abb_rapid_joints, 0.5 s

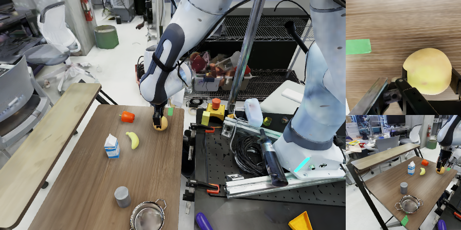R joints 7 32 -20 -130 28 158 -36, 501 -142 12, 0 0 -100, -1 100 0, 58. Camera 361 471 626, 10 -73 -67, -99 -13 0
MoveAbsJ [7.4,32.1,-19.8,-129.5,27.8,158.4,-36.5], vmax, fine, tool0;
g_MoveTo 57.8;

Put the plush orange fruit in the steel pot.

MoveAbsJ [13.4,24.9,-25.2,-132.8,23.1,154.4,-31.5], vmax, fine, tool0;
g_MoveTo 17.6;
